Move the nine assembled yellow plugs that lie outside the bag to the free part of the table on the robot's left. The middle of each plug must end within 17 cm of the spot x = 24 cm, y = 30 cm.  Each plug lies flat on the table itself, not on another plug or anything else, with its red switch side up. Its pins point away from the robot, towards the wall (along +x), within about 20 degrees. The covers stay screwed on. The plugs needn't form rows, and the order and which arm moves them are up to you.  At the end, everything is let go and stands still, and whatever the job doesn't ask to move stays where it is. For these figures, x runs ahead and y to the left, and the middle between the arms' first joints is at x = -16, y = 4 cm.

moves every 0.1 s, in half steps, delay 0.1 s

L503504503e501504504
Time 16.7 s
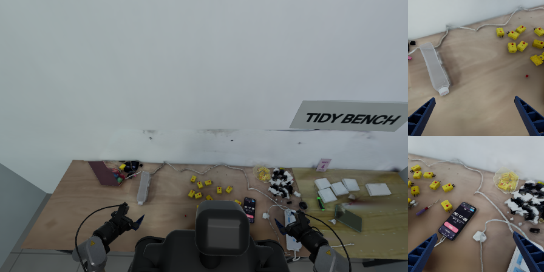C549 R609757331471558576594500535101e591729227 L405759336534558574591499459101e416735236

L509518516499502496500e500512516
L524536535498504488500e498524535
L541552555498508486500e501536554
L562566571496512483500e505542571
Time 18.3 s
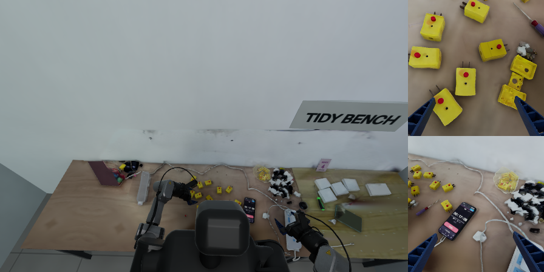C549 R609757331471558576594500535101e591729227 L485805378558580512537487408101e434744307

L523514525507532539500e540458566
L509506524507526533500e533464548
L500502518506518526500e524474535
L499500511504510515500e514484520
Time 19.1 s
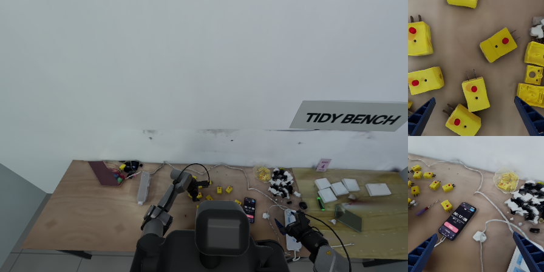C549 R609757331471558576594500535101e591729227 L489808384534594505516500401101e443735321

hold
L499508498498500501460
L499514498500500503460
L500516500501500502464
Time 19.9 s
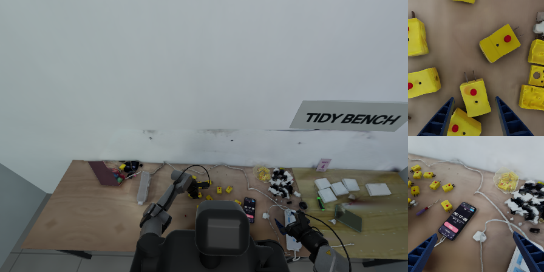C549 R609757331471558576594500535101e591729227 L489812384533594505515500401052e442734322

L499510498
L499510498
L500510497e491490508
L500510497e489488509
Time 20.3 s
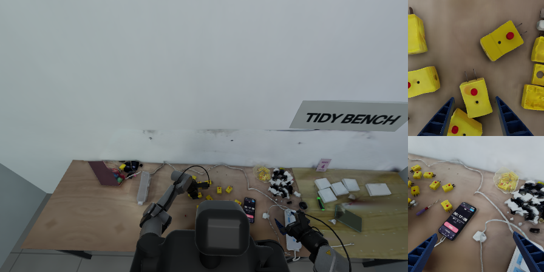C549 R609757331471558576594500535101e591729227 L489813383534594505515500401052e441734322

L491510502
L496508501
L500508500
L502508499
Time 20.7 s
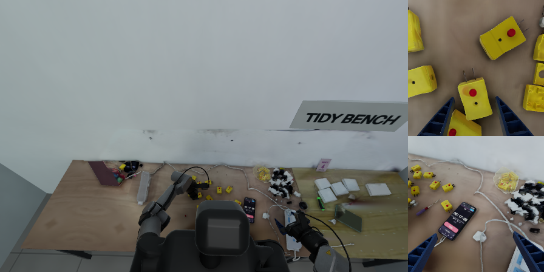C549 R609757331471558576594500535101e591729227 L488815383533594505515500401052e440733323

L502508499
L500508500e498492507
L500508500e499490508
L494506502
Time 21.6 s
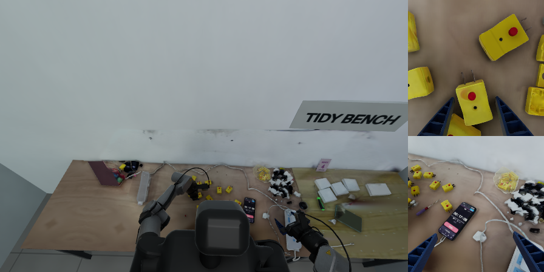C549 R609757331471558576594500535101e591729227 L489817383533594505515500401052e440732324

L500500500500502500460
L500500500500500500461
L500500500500500500465
L500500500500500500465
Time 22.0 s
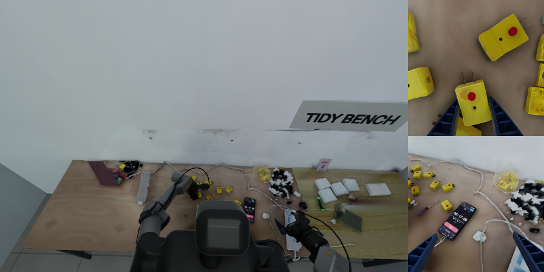C549 R609757331471558576594500535101e591729227 L489817383533594505514500401036e440732324

L500500500500500500465
L500488500
L500476500
L498472501
L497472500
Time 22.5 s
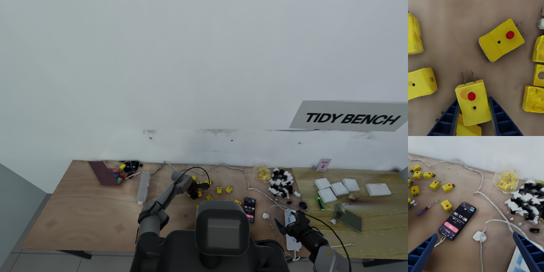C549 R609757331471558576594500535101e591729227 L489814383533594505514500401036e439731324

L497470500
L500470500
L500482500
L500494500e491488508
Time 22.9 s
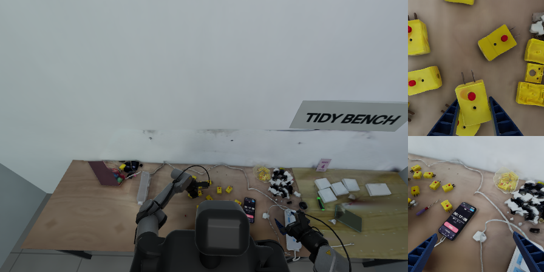C549 R609757331471558576594500535101e591729227 L489809383533594505514500401034e437730324

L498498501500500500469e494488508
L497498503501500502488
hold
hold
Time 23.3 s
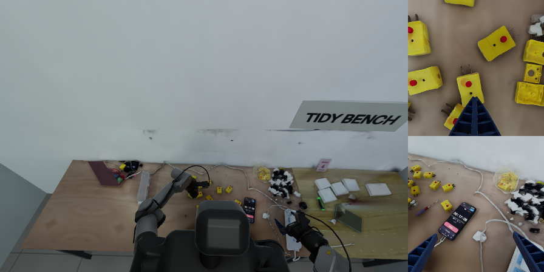C549 R609757331471558576594500535101e591729227 L489808383533594505514500401000e435729325

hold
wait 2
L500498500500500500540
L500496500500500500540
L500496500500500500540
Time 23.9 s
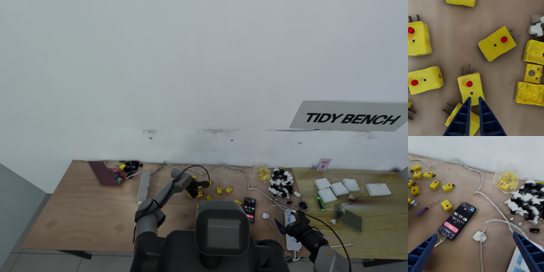C549 R609757331471558576594500535101e591729227 L489808383534594506515501401029e435729325

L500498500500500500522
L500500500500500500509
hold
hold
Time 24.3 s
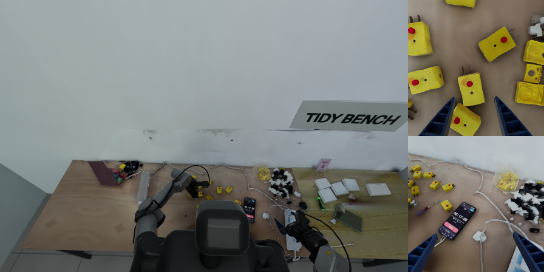C549 R609757331471558576594500535101e591729227 L489807383533594506515501401050e435729325

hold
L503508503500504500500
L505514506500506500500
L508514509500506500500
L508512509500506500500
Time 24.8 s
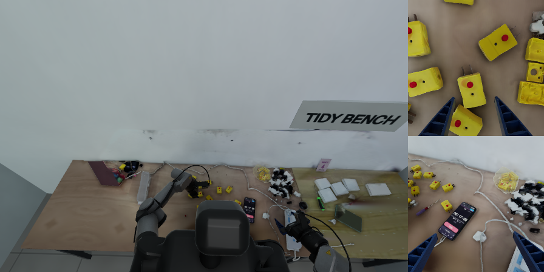C549 R609757331471558576594500535101e591729227 L489809384533594504512500401050e437729326

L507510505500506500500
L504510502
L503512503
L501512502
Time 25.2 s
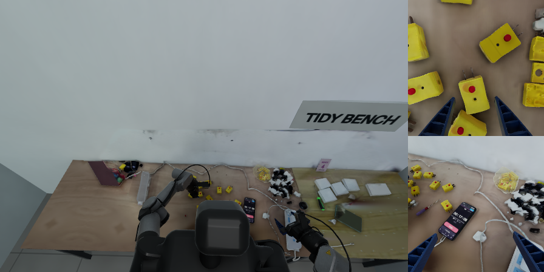C549 R609757331471558576594500535101e591729227 L489812385533594503509500400050e440728327

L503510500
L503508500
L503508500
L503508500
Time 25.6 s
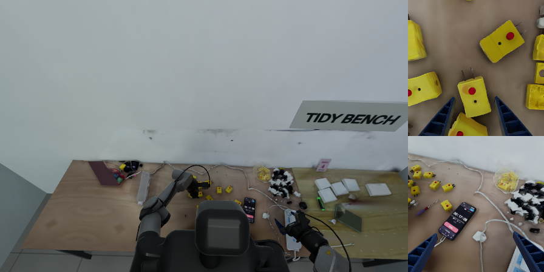C549 R609757331471558576594500535101e591729227 L489814385534594503509500400050e441728327

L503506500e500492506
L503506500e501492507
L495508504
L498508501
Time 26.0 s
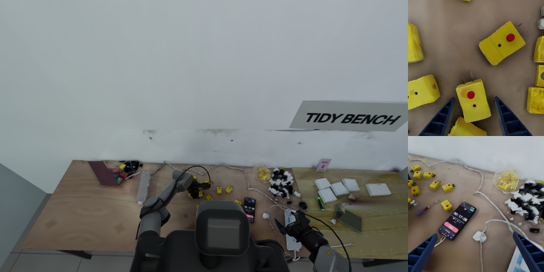C549 R609757331471558576594500535101e591729227 L490815385534594503509500400050e442728328

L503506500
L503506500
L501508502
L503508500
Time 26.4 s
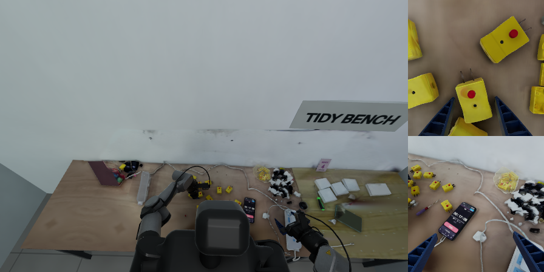C549 R609757331471558576594500535101e591729227 L489817385533594503509500400050e443728328

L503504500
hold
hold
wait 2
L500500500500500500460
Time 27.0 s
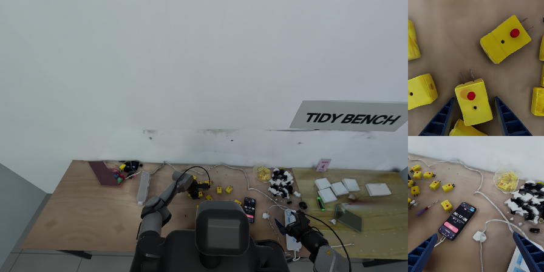C549 R609757331471558576594500535101e591729227 L490818385534594503509500400050e443728328

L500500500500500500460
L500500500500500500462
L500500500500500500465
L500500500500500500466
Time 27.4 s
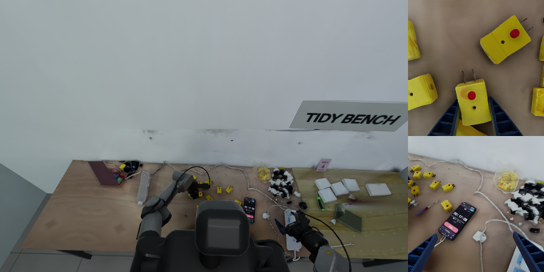C549 R609757331471558576594500535101e591729227 L490818385534594503509500400035e443728328

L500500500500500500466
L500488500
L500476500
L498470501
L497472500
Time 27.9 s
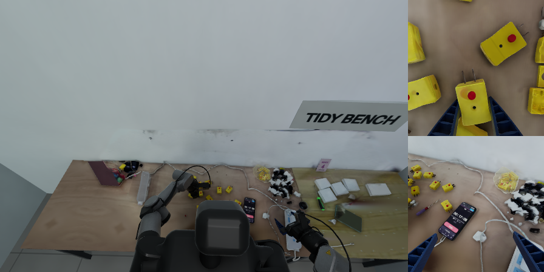C549 R609757331471558576594500535101e591729227 L490813385534594503509500400035e441727328

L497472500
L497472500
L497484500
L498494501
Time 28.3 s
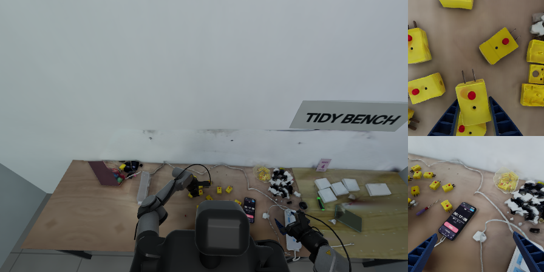C549 R609757331471558576594500535101e591729227 L490809385534594503508501400035e439726328

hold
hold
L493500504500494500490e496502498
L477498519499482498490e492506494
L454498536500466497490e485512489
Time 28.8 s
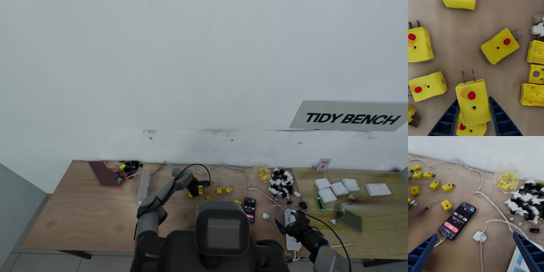C549 R609757331471558576594500535101e591729227 L488808387534594505513501401035e437727327

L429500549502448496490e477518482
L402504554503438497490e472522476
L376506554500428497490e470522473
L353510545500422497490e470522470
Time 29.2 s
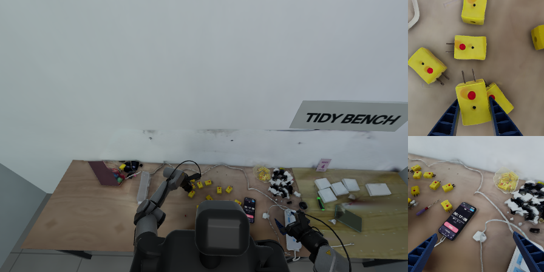C549 R609757331471558576594500535101e591729227 L470809398530593520554501416035e433730323

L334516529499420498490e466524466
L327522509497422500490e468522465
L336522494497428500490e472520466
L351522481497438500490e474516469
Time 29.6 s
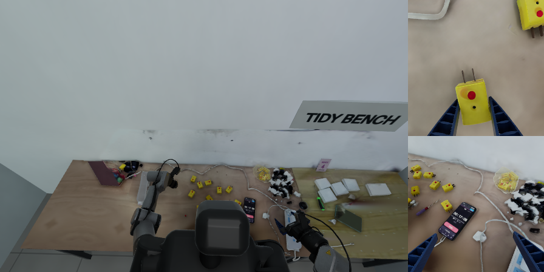C549 R609757331471558576594500535101e591729227 L436812401514594532591500458035e427734317

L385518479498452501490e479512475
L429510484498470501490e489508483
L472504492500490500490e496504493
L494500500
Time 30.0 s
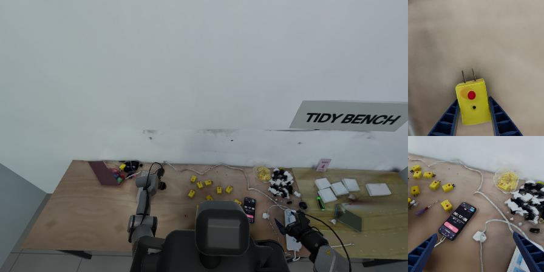C549 R609757331471558576594500535101e591729227 L420815398506594533598501479035e424736314

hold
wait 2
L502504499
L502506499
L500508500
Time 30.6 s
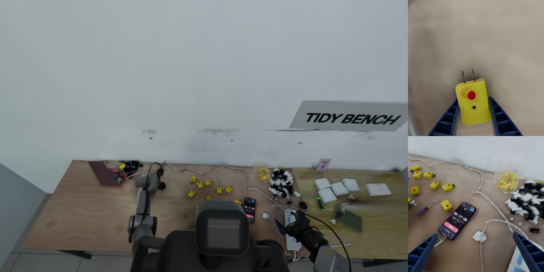C549 R609757331471558576594500535101e591729227 L419815398506594533598501480035e424736313

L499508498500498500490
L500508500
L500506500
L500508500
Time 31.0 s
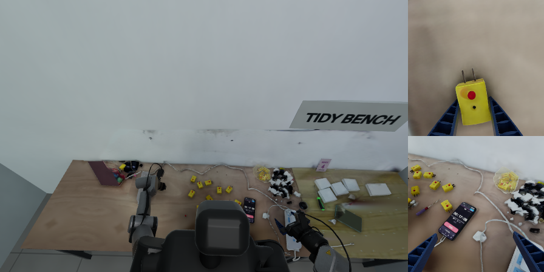C549 R609757331471558576594500535101e591729227 L419817398506594533598500481035e425736313

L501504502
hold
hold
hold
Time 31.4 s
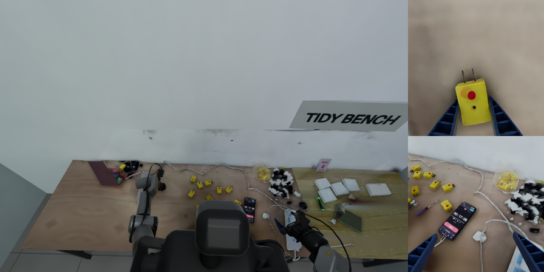C549 R609757331471558576594500535101e591729227 L419817398506594533598500481035e425736314

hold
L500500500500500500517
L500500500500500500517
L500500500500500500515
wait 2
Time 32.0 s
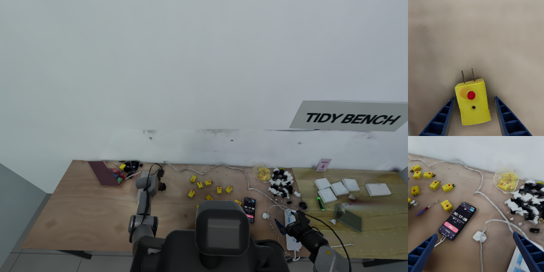C549 R609757331471558576594500535101e591729227 L419817398506594533598500481050e425736314

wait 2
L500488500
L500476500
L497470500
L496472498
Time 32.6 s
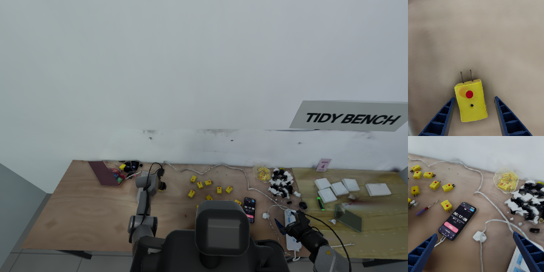C549 R609757331471558576594500535101e591729227 L420813398507594533598500480050e424736313

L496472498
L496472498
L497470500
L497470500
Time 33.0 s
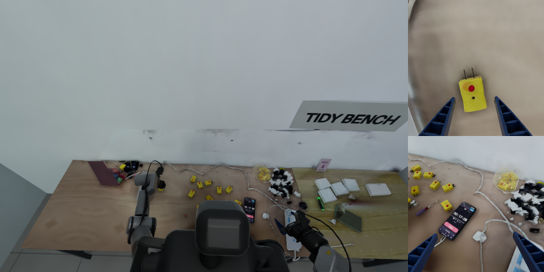C549 R609757331471558576594500535101e591729227 L420808398506594533598500480050e423736312

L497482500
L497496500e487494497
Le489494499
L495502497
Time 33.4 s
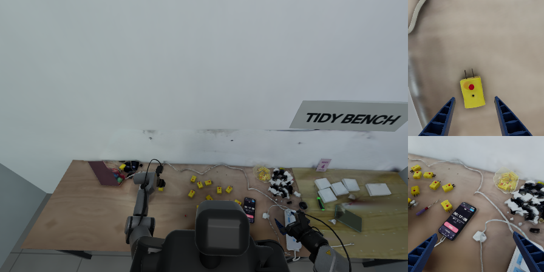C549 R609757331471558576594500535101e591729227 L420805398507594534598500480050e422736312

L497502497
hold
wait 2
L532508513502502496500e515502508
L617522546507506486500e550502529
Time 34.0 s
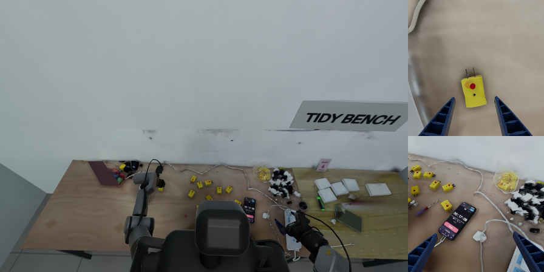C549 R609757331471558576594500535101e591729227 L420806398507594534598500481050e423735313

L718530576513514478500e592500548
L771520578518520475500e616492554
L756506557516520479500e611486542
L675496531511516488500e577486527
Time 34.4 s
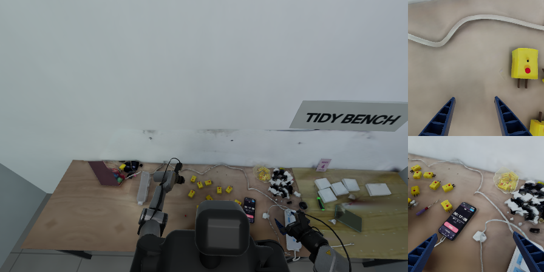C549 R609757331471558576594500535101e591729227 L462811411523588541595488471050e438735320

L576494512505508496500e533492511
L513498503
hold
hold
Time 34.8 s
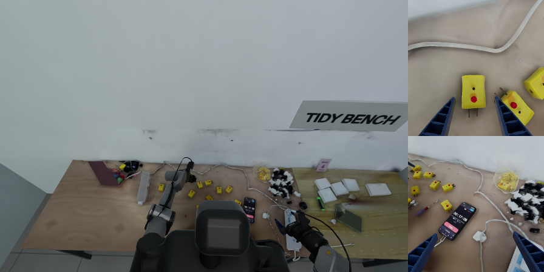C549 R609757331471558576594500535101e591729227 L478810414529586543593486466050e446733323

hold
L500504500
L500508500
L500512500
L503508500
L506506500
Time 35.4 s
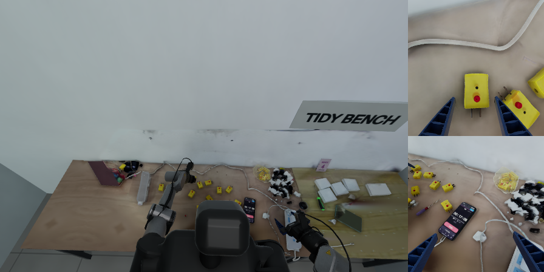C549 R609757331471558576594500535101e591729227 L477812414528586543593486466050e447733324

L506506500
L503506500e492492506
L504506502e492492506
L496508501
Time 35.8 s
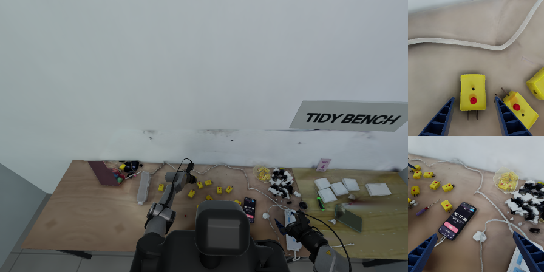C549 R609757331471558576594500535101e591729227 L478814414529586543593486466050e447732324

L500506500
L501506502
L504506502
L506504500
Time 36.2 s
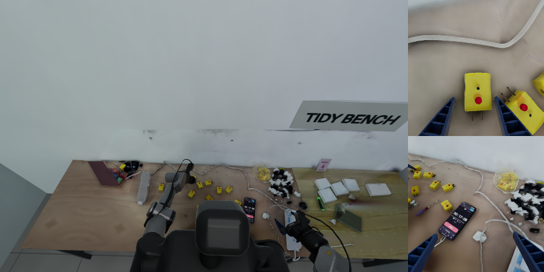C549 R609757331471558576594500535101e591729227 L477815414528586543593486466050e447731325

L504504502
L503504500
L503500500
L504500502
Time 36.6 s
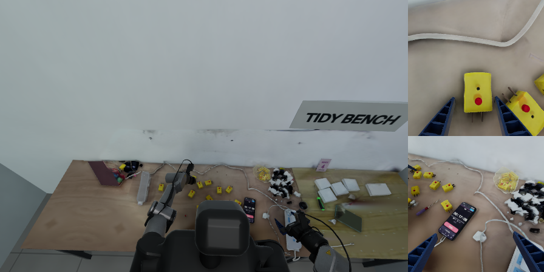C549 R609757331471558576594500535101e591729227 L477816414528586543593486466050e447731325

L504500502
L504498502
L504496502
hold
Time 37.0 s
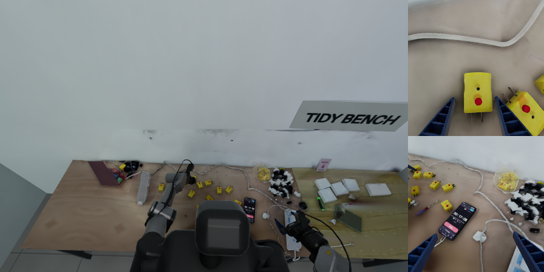C549 R609757331471558576594500535101e591729227 L477816414528586543593486466050e447731326

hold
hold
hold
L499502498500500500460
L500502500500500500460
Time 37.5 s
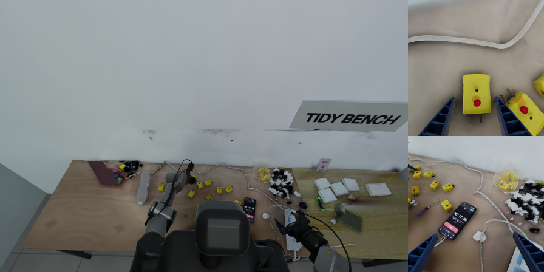C549 R609757331471558576594500535101e591729227 L477816414528586543593486466044e448731326

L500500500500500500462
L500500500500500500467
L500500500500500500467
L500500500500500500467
